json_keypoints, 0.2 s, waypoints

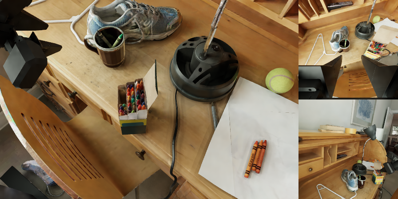R 488 16 214, 70 -12 -71, -26 -96 -10, 49. Camera 373 -306 550, 36 29 -89, 65 -76 1
{"arm": {"points": [404.2, 30.4, 299.1, 496.7, 49.7, 217.4, 478.4, -16.9, 210.6]}}

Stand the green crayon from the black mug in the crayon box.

{"arm": {"points": [416.4, 33.8, 290.1, 508.7, 51.4, 207.8, 488.8, -14.9, 200.7]}}
